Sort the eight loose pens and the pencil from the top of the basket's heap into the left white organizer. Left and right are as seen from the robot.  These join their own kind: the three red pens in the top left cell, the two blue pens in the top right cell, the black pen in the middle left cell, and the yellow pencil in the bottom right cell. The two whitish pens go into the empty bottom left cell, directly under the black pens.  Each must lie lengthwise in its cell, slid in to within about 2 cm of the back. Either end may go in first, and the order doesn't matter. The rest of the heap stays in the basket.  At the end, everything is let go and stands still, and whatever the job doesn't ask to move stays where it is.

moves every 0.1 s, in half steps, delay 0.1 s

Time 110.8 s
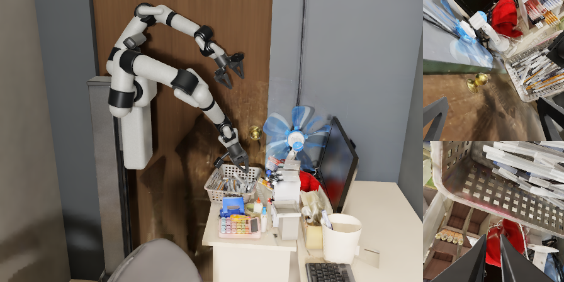C519 R538690684544590495481514597014e477582639 L529602725556583493440534428089e428532753

R469506495485464516500
R471506495485466516500
R471506493485466514500
R471508493487466513500
R471508493487466515500
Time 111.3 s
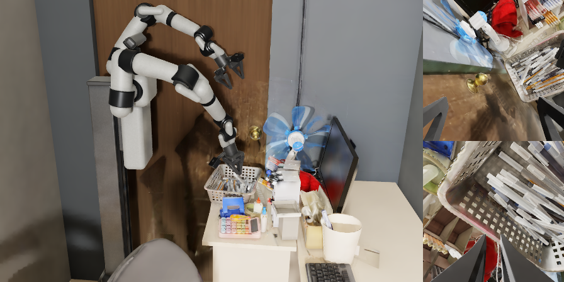C519 R530692683533595497451519585014e477578643 L529602725556583493440534428089e428532753

R471506491485466516500
R469506493485466514500
R469508493485466514500
R469510493485466516500
R473510493485466516500
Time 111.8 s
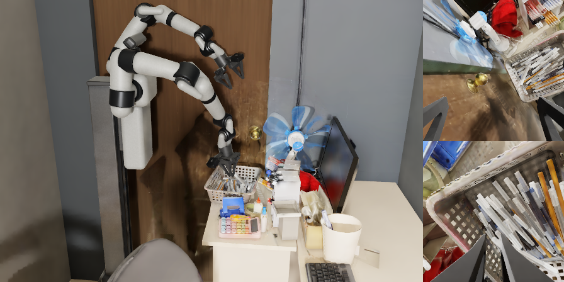C519 R522694682520598495426519565014e478577649 L529602725556583493440534428089e428532753

R473512493485464516500
R473516491485466516500e507516511
R473520493485466516500e507522507
R475532494487468515500
R475542494487466515500
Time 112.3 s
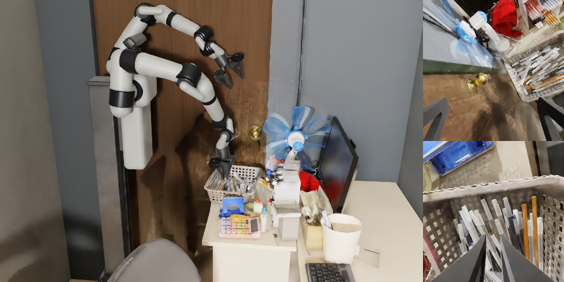C519 R515697681510599488408514537014e480580653 L529602725556583493440534428089e428532753

R483544492489474513500
R492540497493484509500e508546501
R498532500496488504500e505542491
R494528499498492504500
R497524492496494502500
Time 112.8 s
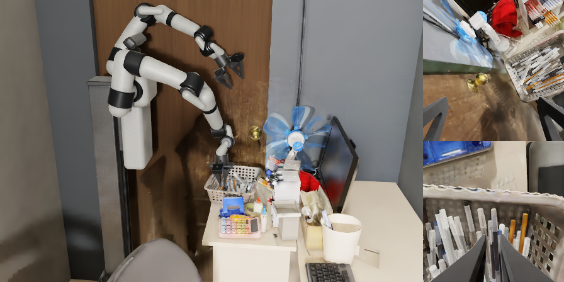C519 R513706681504599484402507519014e482589657 L529602725556583493440534428089e428532753

R499518492496494502500
R498516498496494502500
R500514498
R500514496498496502500e502518496
R498514496498494502500e502518496
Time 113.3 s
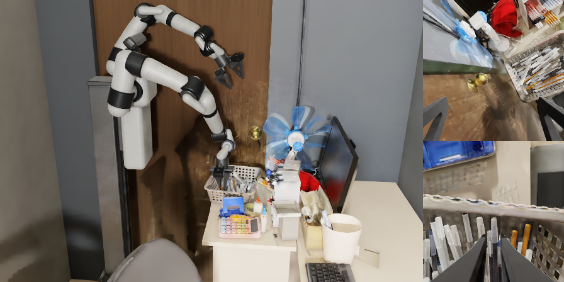C519 R513710680503598481401506516014e482592658 L529602725556583493440534428089e428532753

R498514498498496502500
R499508494
R501504494
R498502496
R498502496
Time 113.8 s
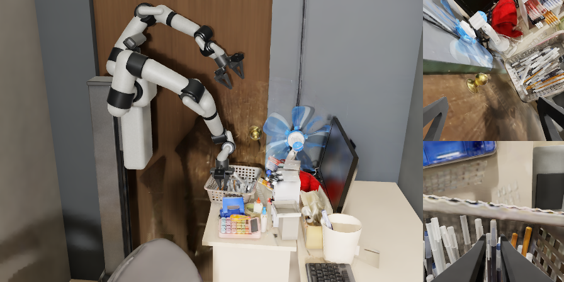C519 R513711680503598481401505514014e482595657 L529602725556583493440534428089e428532753

R500502496
R499502494
R498502496
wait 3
R500510502
R500518504
R501520506
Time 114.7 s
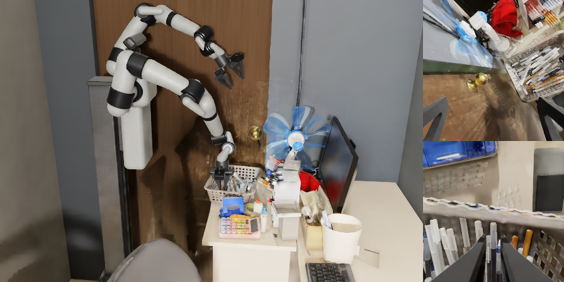C519 R513712679503598481401505514014e482596658 L529602725556583493440534428089e428532753

R501520508
R503512506
R499510506
R502510504
R502512504
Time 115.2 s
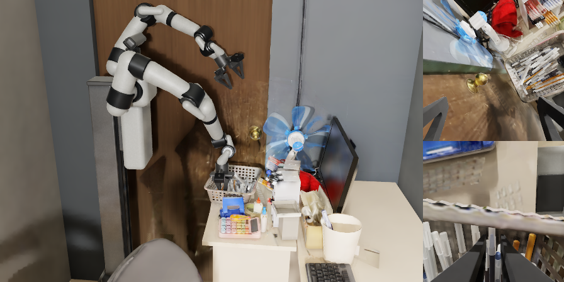C519 R513716680502598480401505514014e482599659 L529602725556583493440534428089e428532753

R500508504
R500508504
R502508504
R502510502
R501510506
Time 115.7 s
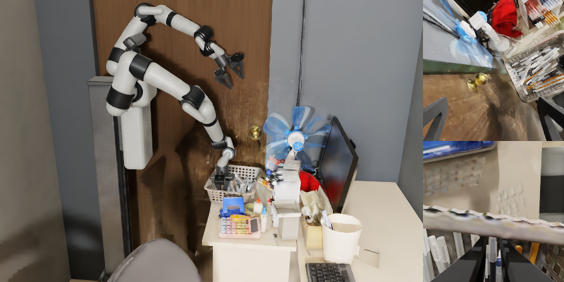C519 R513718680502598480401505514014e482602660 L529602725556583493440534428089e428532753

R501506506
R500502504
hold
hold
hold
hold
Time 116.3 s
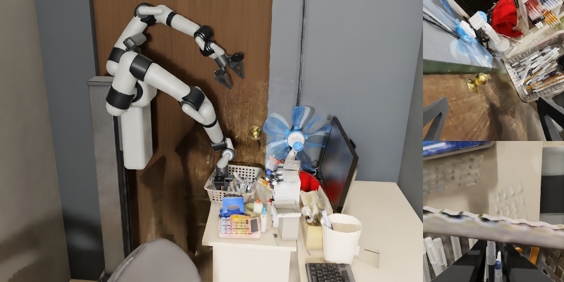C519 R513719680502598480401505514014e482603660 L529602725556583493440534428089e428532753

hold
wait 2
R502502504
R505504506
R501504506500500500495
R497502506500500502495
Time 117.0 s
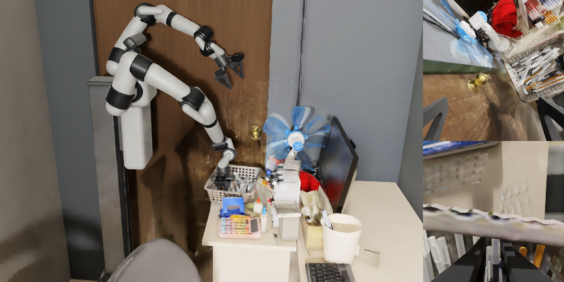C519 R514720680503598480401506514013e482603660 L529602725556583493440534428089e428532753

R496502504500500502495
R498502504500498500495
R498502502500498500495
R498502502500500500495
R498502502500500500495
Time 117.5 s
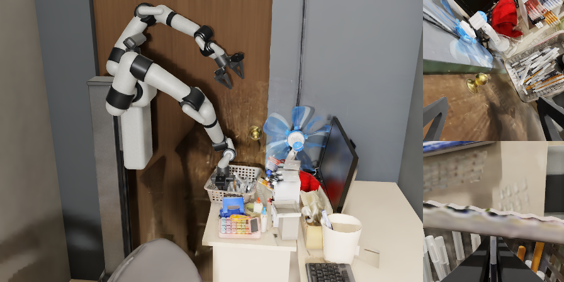C519 R514720681502598480401505514006e482603661 L529602725556583493440534428089e428532753

R498502502500500500495
R498494502500500500509
R498488502
R500484500
R502482496
R506486495
R507492493
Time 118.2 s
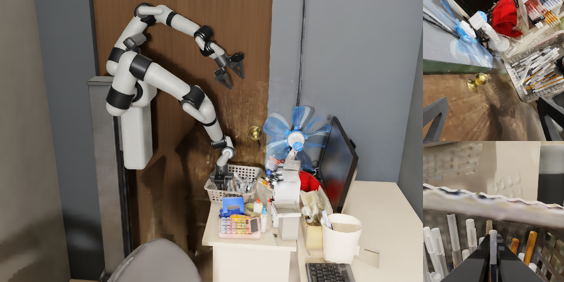C519 R512718683502598481401504511006e482602661 L529602725556583493440534428089e428532753

R505494493
R505496493
R505494493
R504496496
hold
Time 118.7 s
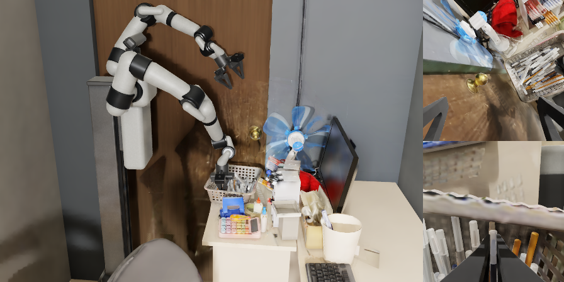C519 R513717682502598480401505512006e482601660 L529602725556583493440534428089e428532753

hold
hold
R500486500
R500472500
R506438499502516498500
R510410495502534498500
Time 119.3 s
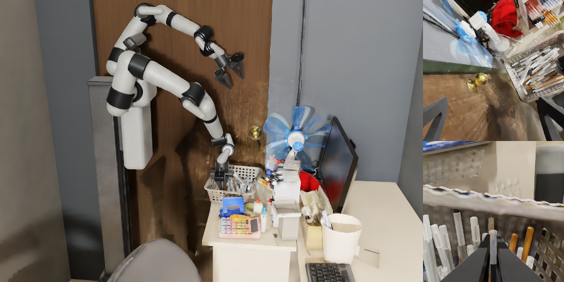C519 R512713682501598481401504515006e482597659 L529602725556583493440534428089e428532753

R515420490502540496500
R515444486500540496500
R505468487502540500500
R505476493502540500500
R509482493502540498500
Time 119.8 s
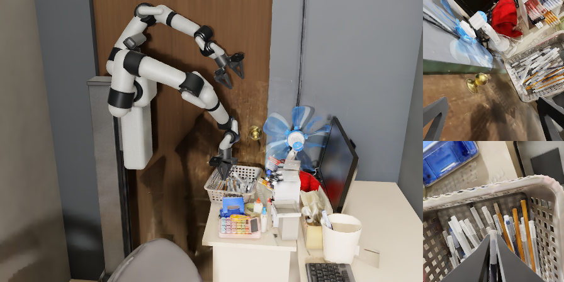C519 R514698682496599484413505548006e482588653 L529602725556583493440534428089e428532753

R509486493502540498500
R509490489502540498500
R509492491502540498500
R507492493502540498500
R509494493502540498500
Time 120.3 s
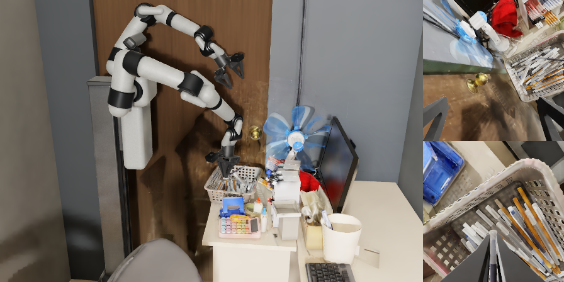C519 R515694681492599487435504576006e481586649 L529602725556583493440534428089e428532753

R514494495504540498500
R516494494504542496500
R515494492502542496500
R513496491502540498500
R515496490502540498500
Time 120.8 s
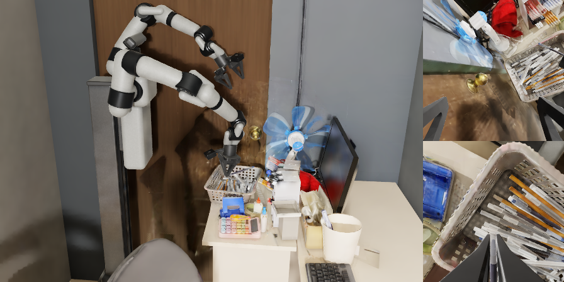C519 R517693681489599494466502594006e480585645 L529602725556583493440534428089e428532753

R515498488502542498500
R519496488502542496500
R517498486500540498500
R519498488500540500500
R521500488502540500500
